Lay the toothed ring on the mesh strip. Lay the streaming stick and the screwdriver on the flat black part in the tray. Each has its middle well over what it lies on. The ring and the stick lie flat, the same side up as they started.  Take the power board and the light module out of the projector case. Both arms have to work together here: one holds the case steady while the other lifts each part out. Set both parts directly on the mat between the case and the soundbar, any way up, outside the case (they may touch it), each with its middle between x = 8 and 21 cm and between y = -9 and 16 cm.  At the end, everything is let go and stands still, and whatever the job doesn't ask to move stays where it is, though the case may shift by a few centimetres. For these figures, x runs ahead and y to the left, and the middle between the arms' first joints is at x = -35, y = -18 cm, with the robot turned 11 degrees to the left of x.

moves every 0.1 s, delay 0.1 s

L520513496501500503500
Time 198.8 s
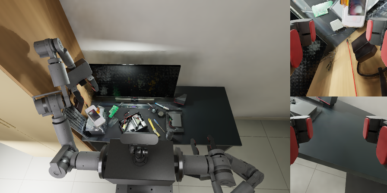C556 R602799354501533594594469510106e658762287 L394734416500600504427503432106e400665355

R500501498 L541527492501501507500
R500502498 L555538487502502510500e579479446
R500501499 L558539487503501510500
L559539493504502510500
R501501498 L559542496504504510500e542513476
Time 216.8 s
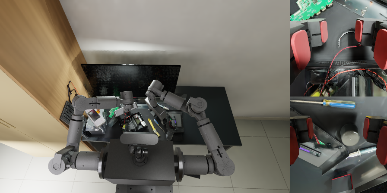C556 R525809406518597515437500578106e568699363 L447813422478589541591503542057e411685366

L501513499499500500472
L500513500498500499518
L500514500
L500513500
L500512500499500500509e499511505
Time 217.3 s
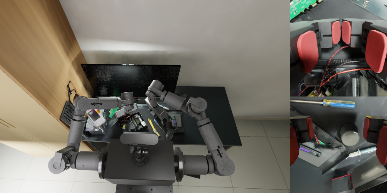C556 R525809406518597515437500578106e568699363 L447820422479590539591503542034e412688367

L500510501e497510505
L499507503
L497504506503500501508
L496502508506501502511
L494500511509501505500
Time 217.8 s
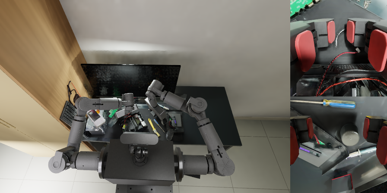C556 R525809406518597515437500578106e568699363 L446823424478588541591503542029e413692368

L493498514512502506505
L492498516513502507512e523508495
L492498517514502507500e525515496
L492499517514502506500
L493499517513502506507
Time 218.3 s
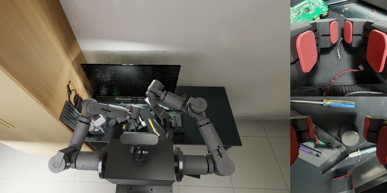C556 R525809406518597515437500578106e568699363 L442823433470572563591502541035e425696365

L494499513510502505500
L495499510508502504500e505524505
L498500506505501503509e496525509
L498501503503501502510
hold
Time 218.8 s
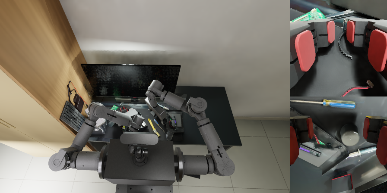C556 R525809406518597515437500578106e568699363 L440823437468561572592503539028e431704364

Le499505502
L500500501501500500510e499505502
L500500500
hold
L500500500500500500509
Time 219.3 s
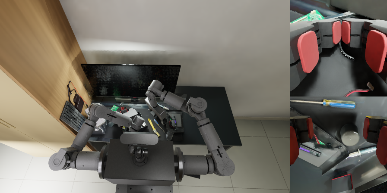C556 R525809406518597515437500578106e568699363 L440823438468560573592503539035e431706365

hold
hold
L500500500500500500510
hold
hold
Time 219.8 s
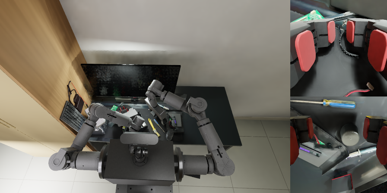C556 R525809406518597515437500578106e568699363 L440823438468560573592503539024e431706365

L500500500500500500505
L500500500500500500510
hold
hold
L500500500500500500511
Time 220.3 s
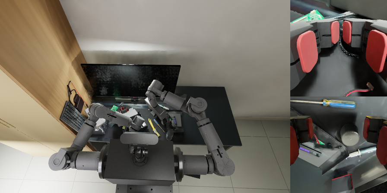C556 R525809406518597515437500578106e568699363 L440823438468560573592503539027e431706365

hold
hold
L500500500500500500509
hold
hold
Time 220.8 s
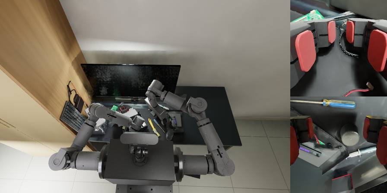C556 R525809406518597515437500578106e568699363 L440823438468560573592503539024e431706365

L500500500500500500511
hold
hold
L500500500500500500511
hold
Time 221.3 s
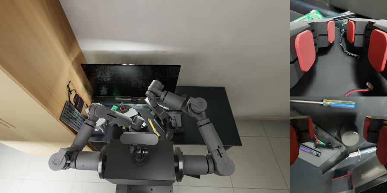C556 R525809406518597515437500578106e568699363 L440823438468560573592503539033e431706365

hold
L500499500500500500511
hold
hold
L500500500500500500509
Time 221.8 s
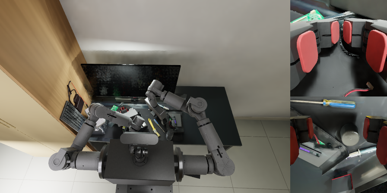C556 R525809406518597515437500578106e568699363 L440823438468560573592503539032e431706365

hold
hold
L500500500500500500505
L500500500500500500506
hold
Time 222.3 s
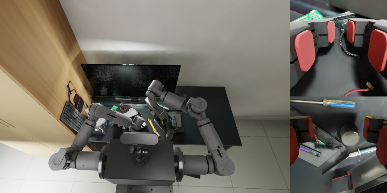C556 R525809406518597515437500578106e568699363 L440823438468560573592503539032e431706365

hold
L500500500500500500511
hold
hold
L500500500500500500509
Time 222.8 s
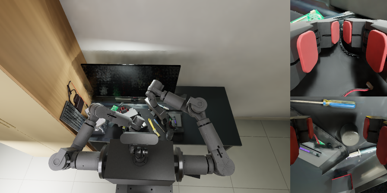C556 R525809406518597515437500578106e568699363 L440823438468560573592503539031e431706365

L500500500500500500508
hold
L500500500500500500506
L500500500500500500506
hold
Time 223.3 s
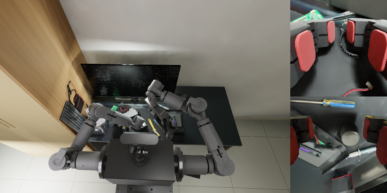C556 R525809406518597515437500578106e568699363 L440823438468560573592502538032e431706365

hold
L500500500500500500510
hold
hold
L500500500500500500510
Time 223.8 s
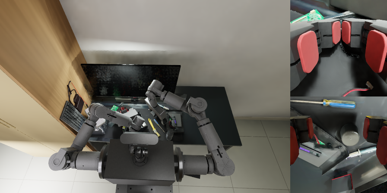C556 R525809406518597515437500578106e568699363 L440823438468560573592502538035e431706365

hold
hold
L500500500500500500510
hold
hold
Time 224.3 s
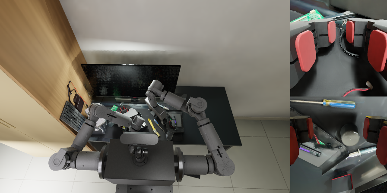C556 R525809406518597515437500578106e568699363 L440823437468560573592502538023e431706365

L500500500500500500510
hold
hold
L500500500500500500510
hold
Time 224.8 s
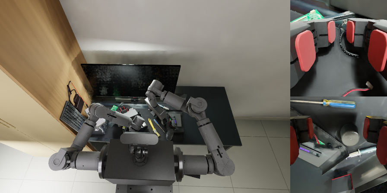C556 R525809406518597515437500578106e568699363 L440823438468560573592502538034e431706365

hold
L500500500500500500506
L500500500500500500512
hold
L500500500500500500505
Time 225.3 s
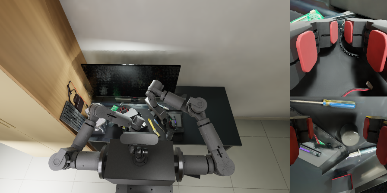C556 R525809406518597515437500578106e568699363 L440823438468560573592502538022e431706365

L500500500500500500511
hold
hold
L500500500500500500509
hold
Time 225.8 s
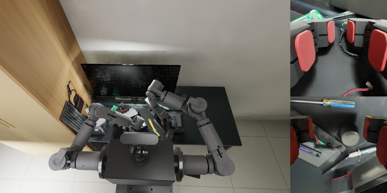C556 R525809406518597515437500578106e568699363 L440823438468560573592502538033e431706365

hold
L500500500500500500510
hold
hold
L500500500500500500512
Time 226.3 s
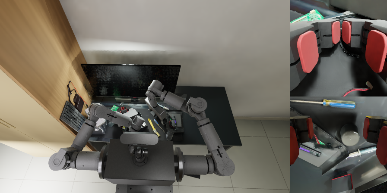C556 R525809406518597515437500578106e568699363 L440823437468560573592502538034e431706365

hold
hold
L500500500500500500511
hold
hold
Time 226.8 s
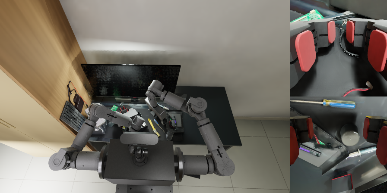C556 R525809406518597515437500578106e568699363 L440823437468560573592502538016e431706365

L500500500500500500511
hold
hold
L500500500500500500505
L501500500500500500511
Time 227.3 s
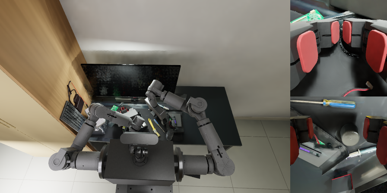C556 R525809406518597515437500578106e568699363 L440823437468560573592502538034e431706365

hold
hold
L499500500500500500507
L500500500
hold
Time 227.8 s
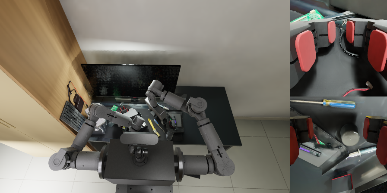C556 R525809406518597515437500578106e568699363 L440823437468560573592503538017e431706365

L500500501500500500510
hold
hold
L500500500500500501509
hold
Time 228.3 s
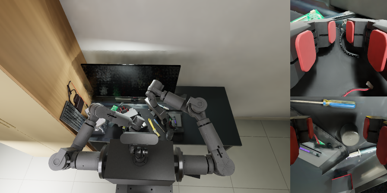C556 R525809406518597515437500578106e568699363 L440823438468560573592503538035e431706365

hold
L500500500500500500509
hold
hold
L500500500500500500506
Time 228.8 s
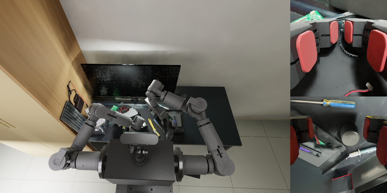C556 R525809406518597515437500578106e568699363 L440823438468560573592503538022e431706365

L500500500500500500511
hold
hold
L500500500500500500508
hold
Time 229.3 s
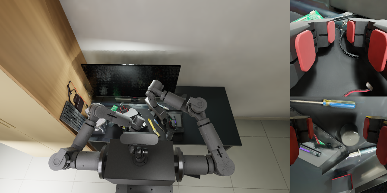C556 R525809406518597515437500578106e568699363 L440823438468560573592503538034e431706365

hold
L500500500500500500511
hold
hold
L500500500500500500510
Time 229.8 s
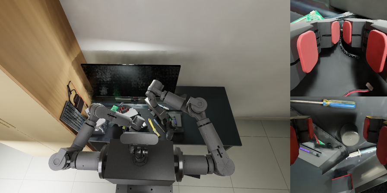C556 R525809406518597515437500578106e568699363 L440823438468560573592503538031e431706365

L500500500500500500505
hold
L500500500500500500505
L500500500500500500507
hold
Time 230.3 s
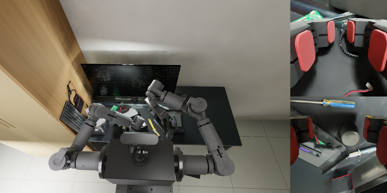C556 R525809406518597515437500578106e568699363 L440823438468560573592503538034e431706365

hold
L500500500500500500510
hold
hold
L500500500500500500509
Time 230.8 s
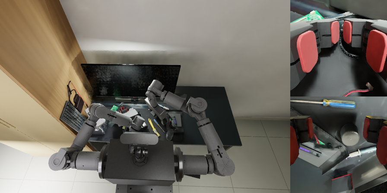C556 R525809406518597515437500578106e568699363 L440823438468560573592503538032e431706365

hold
hold
L500500500500500500507
L500500500500500500511
hold
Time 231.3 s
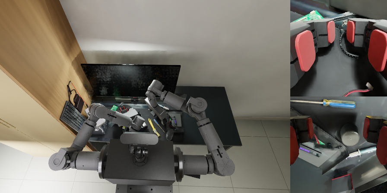C556 R525809406518597515437500578106e568699363 L440823438468560573592503538027e431706365

hold
L500500500500500500510
hold
hold
L500500500500500500510
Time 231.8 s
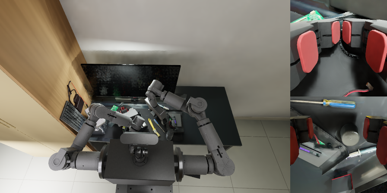C556 R525809406518597515437500578106e568699363 L440823438468560573592503538034e431706365

hold
hold
L500500500500500500506
L500500500500500500513
hold
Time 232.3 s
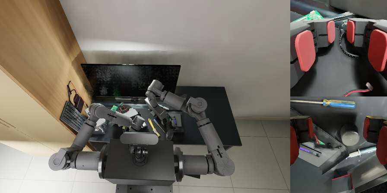C556 R525809406518597515437500578106e568699363 L440823438468560573592503538024e431706365

L500500500500500500505
L500500500500500500509
hold
hold
L500500500500500500511
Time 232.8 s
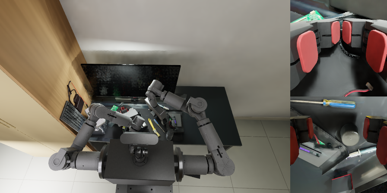C556 R525809406518597515437500578106e568699363 L440823438468560573592503538034e431706365

hold
hold
L500500500500500500511
hold
hold
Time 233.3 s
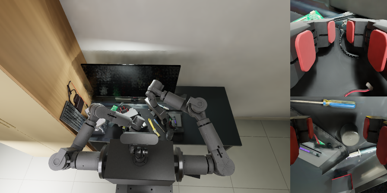C556 R525809406518597515437500578106e568699363 L440823438468560573592503538018e431706365

L500500500500500500510
hold
hold
L500500500500500500509
hold
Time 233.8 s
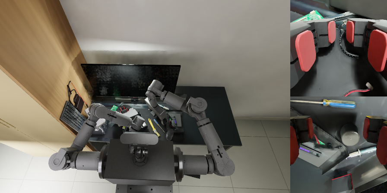C556 R525809406518597515437500578106e568699363 L440823438468560573592503538034e431706365

hold
L500500500500500500509
hold
hold
L500500500500500500509
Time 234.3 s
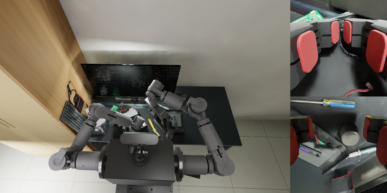C556 R525809406518597515437500578106e568699363 L440823438468560573592503538032e431706365

hold
hold
L500499500500500500507
L500500500500500500507
hold
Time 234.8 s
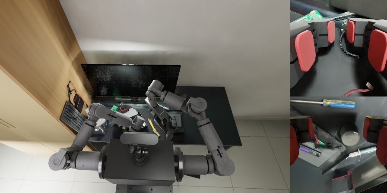C556 R525809406518597515437500578106e568699363 L440823438468560573592503538032e431706365

hold
L500500500500500500513
hold
hold
L500500500500500500511
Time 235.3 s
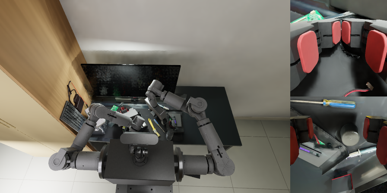C556 R525809406518597515437500578106e568699363 L440823438468560573592503538024e431706365

hold
hold
L500500500500500500509
L500500500500500500509
hold
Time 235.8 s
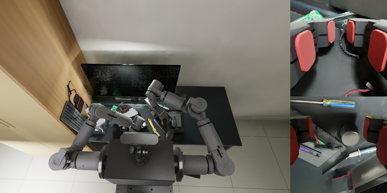C556 R525809406518597515437500578106e568699363 L440823438468560573592503538028e431706365

hold
L500500500500500500510
hold
hold
L500500500500500500512
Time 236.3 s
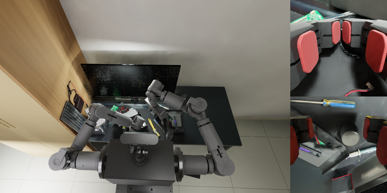C556 R525809406518597515437500578106e568699363 L440823438468560573592503538035e431706365

hold
hold
L501499499500498500511
L501500498501497500500
L501500498501497501500e498517504
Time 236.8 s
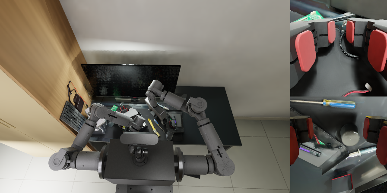C556 R525809406518597515437500578106e568699363 L440822438466559573591503540019e432708365

L502500498501497501509e497520505
L501501498501497500510
L501501497501497500500
L502500498501498501505e497520503
L501500498501498501512
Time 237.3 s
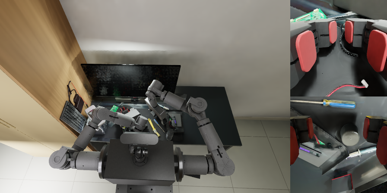C556 R525809406518597515437500578106e568699363 L441822436461558572589503545035e432715366

L500502499
L500503500
L500503500500500500507e493512504
L500502500e491514504
L500501500
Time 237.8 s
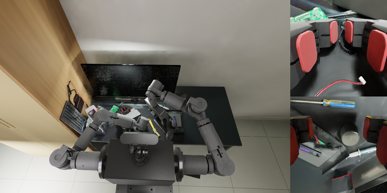C556 R525809406518597515437500578106e568699363 L441823436460557572589503546029e431722366

L500502500
L500503500
L500502500e494511502
L501503499e493513503
L500503499
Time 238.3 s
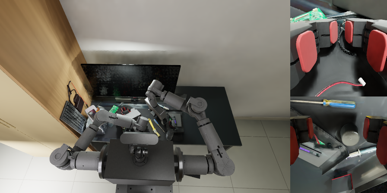C556 R525809406518597515437500578106e568699363 L441823437460556573589503546027e429725367

L500500500
hold
L500500499
hold
L500499499
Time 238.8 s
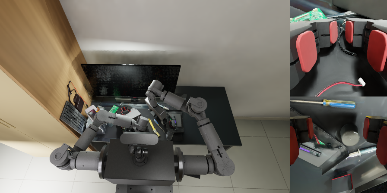C556 R525809406518597515437500578106e568699363 L441823437460556572589503546030e428726367

L501498498
hold
hold
hold
hold
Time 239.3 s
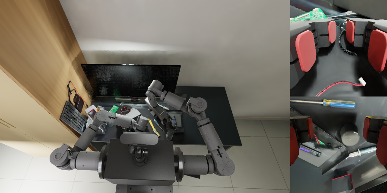C556 R525809406518597515437500578106e568699363 L441823436460557572588503547028e428726367

hold
L499500500500500500505
L500500501500500500506
hold
hold
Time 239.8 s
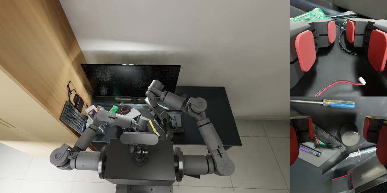C556 R525809406518597515437500578106e568699363 L441823436460557572589503546027e428726367

hold
L500500500500500500507
hold
hold
hold
